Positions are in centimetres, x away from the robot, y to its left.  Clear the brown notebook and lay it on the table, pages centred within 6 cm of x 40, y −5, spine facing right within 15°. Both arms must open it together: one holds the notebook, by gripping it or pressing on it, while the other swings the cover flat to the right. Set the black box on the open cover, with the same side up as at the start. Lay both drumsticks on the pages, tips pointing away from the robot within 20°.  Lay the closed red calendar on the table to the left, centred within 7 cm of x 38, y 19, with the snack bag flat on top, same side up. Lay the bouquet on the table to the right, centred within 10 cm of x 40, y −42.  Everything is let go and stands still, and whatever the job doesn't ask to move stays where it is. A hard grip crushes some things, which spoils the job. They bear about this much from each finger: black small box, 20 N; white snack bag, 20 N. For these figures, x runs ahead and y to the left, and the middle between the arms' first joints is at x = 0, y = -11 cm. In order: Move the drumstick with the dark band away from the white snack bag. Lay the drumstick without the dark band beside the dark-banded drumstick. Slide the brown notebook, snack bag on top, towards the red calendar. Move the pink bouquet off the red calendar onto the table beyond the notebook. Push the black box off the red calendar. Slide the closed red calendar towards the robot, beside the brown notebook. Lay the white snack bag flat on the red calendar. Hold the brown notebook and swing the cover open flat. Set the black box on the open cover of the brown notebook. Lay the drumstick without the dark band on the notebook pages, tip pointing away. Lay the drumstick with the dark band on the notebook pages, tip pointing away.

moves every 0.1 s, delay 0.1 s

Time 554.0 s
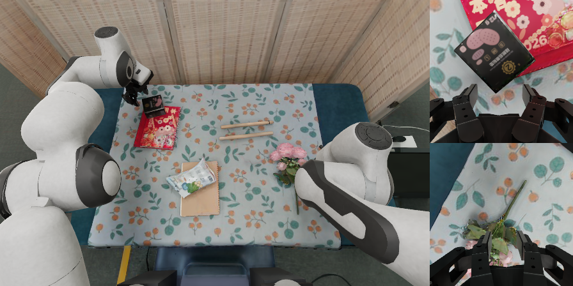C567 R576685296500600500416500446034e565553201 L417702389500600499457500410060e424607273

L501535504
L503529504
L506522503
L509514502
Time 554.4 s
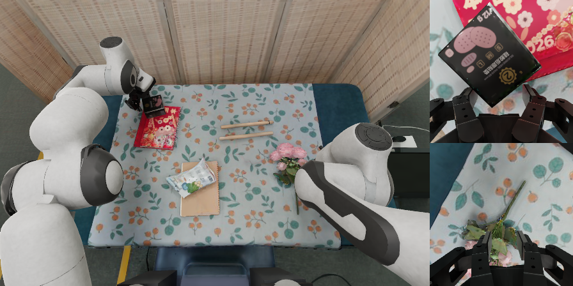C567 R576685295500600500416500446034e565553201 L417711388500600499457499410060e424610274

L513508500
L515505498
L517504495
L520502491
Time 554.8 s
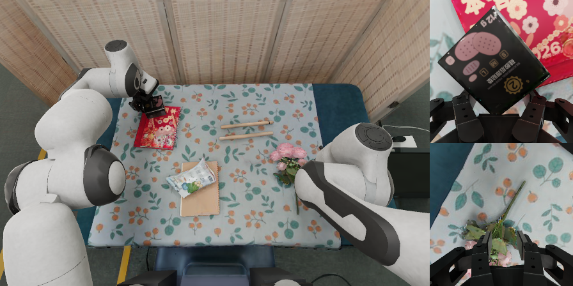C567 R576685295500600500416500446034e565553201 L420712388500600500457500410060e425610275

L523501488
L526500486
L527499485
L527499484
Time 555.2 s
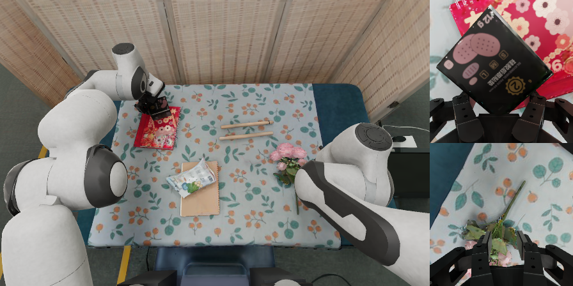C567 R576685295500600500416500446034e565553201 L427713386500600500457500410060e427607274

L527500484
L526500484
L526500484
L526500485
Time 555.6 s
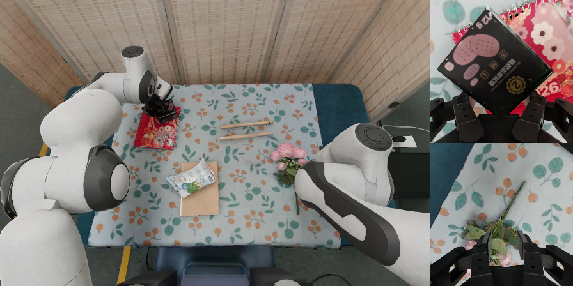C567 R576685295500600500416500446034e565553201 L435713382500600500457500410060e430602272

L527500485
L527500485
L527500485
L527500486
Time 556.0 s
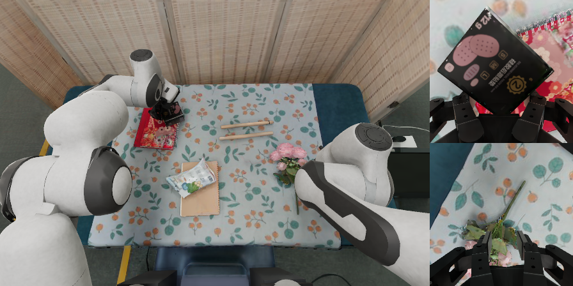C567 R576685295500600500416500446034e565553201 L441713378500600500457500410060e433599271

L528500486
L528500486
L528500486
L528500486
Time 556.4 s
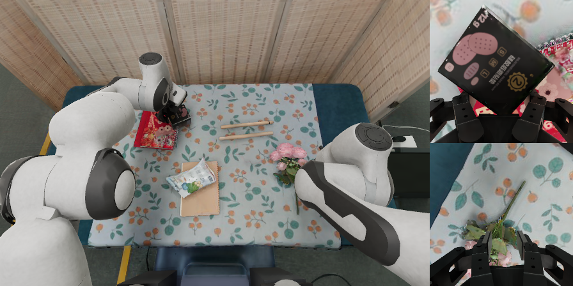C567 R576685295500600500416500446034e565553201 L450713374500600500457499410060e436596269

L528500486
L527499486
L527499486
L527499486
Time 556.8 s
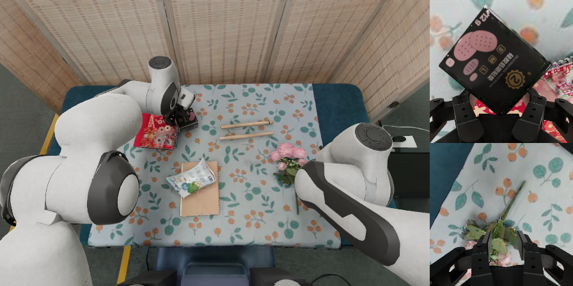C567 R576685295500600500416500446034e565553201 L457713371500600500457499410060e439594268

L528499487
L526499488
L523499489
L516499493
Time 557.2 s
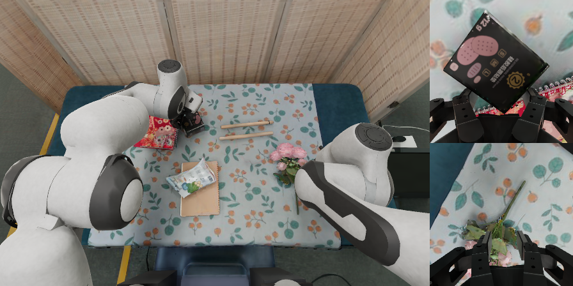C567 R576685295500600500416500446034e565553201 L465713367499600499457499410060e441592267

L510499496
L505499499
L503500500
L503500500
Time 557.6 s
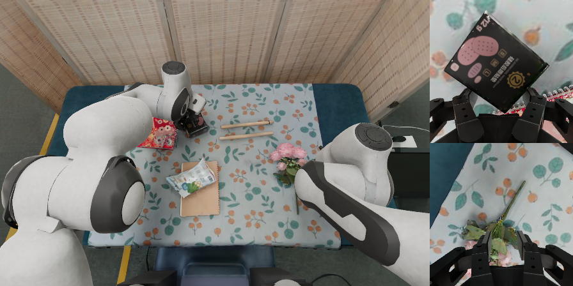C567 R576685295500600500416500446034e565553201 L466713366499600500457499410060e442591266

L503500500
L502500500
hold
hold
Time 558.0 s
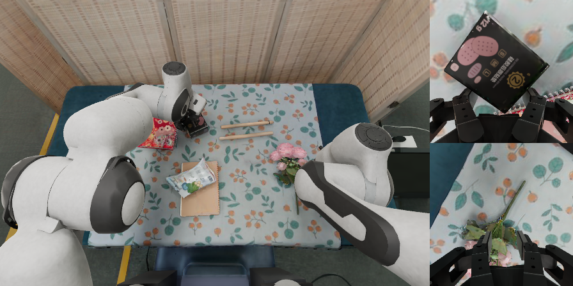C567 R576685295500600500416500446034e565553201 L467713366500600500457500410060e442591266

hold
hold
hold
hold
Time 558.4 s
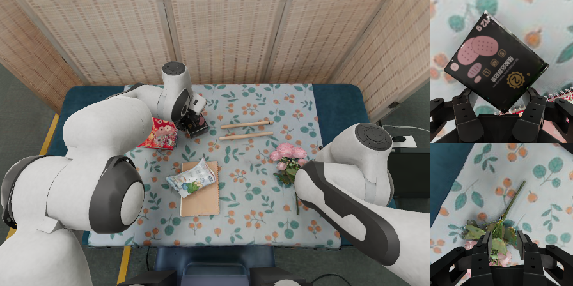C567 R576685295500600500416500446034e565553201 L467713366500600500457500410060e442591266

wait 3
L494492503
L487484506
L484466508499495500500
L483450508499491499500
L483455511498476497525
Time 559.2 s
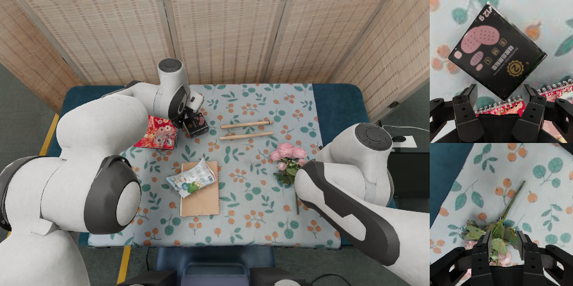C567 R576685295500600500416500446034e565553201 L464709368500600501459501409060e440590265

L485465514499463495525
L485483517499453493525
L483497520499449492512
L482504523499447491500
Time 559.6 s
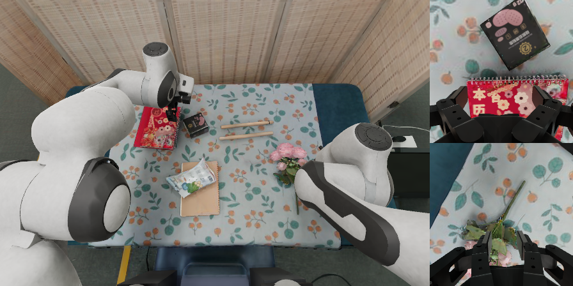C567 R576685295500600500416500446034e565553201 L456697371502600503501503400085e438585262

L482506526499447491500
L483506531501446492500
L484506534503446492500
L485506535505446493500
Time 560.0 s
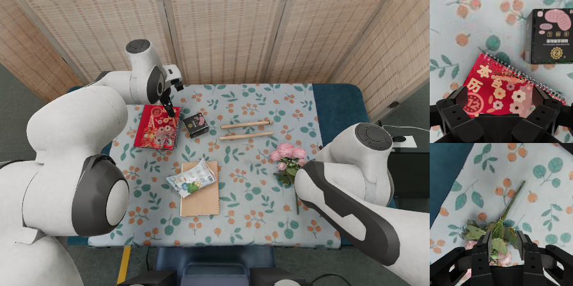C567 R576685295500600500416500446034e565553201 L449697376506600505549501413085e437587263

L486506535505447494500
L488507532505447495500
L490507531505447495500
L494513528505455496500
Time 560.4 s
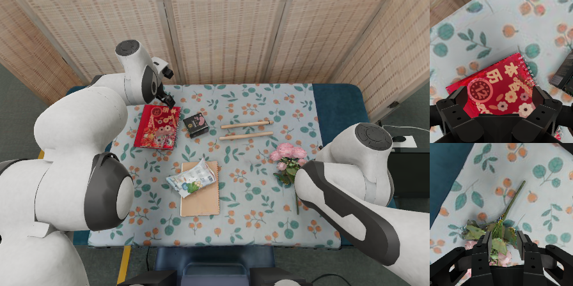C567 R576685295500600500416500446034e565553201 L441698383505599514588502453085e438589265

L496519525505463497500
L501517521504477498500
L504513517503488498500
L506507514502495498500
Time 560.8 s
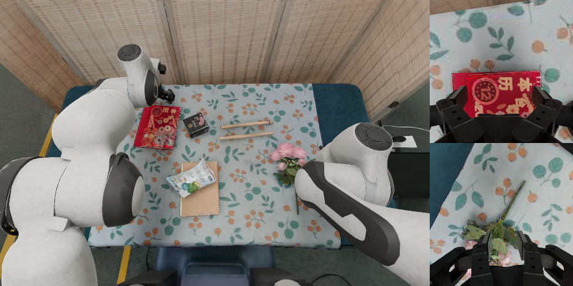C567 R576685295500600500416500446034e565553201 L438701386501598518599501487085e441592267

L506502513502498498500
L506500512
L507500512
L506502510
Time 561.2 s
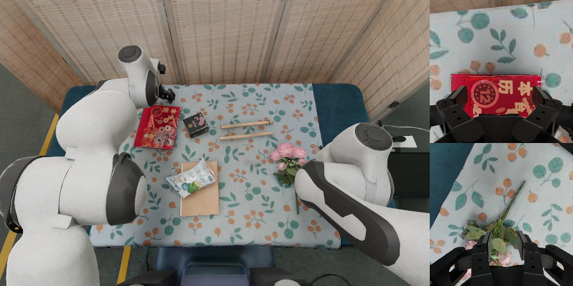C567 R576685295500600500416500446034e565553201 L438702388502598519600500490085e442593267

L505503507
L503504503
L500502501
L498500499
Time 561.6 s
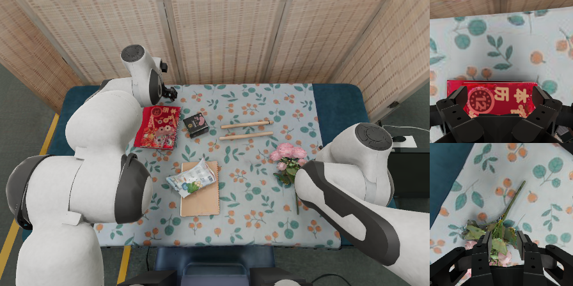C567 R576685295500600500416500446034e565553201 L440703390502598521600500491085e443596268

L498498498
L498498497
L499498497
L500498497
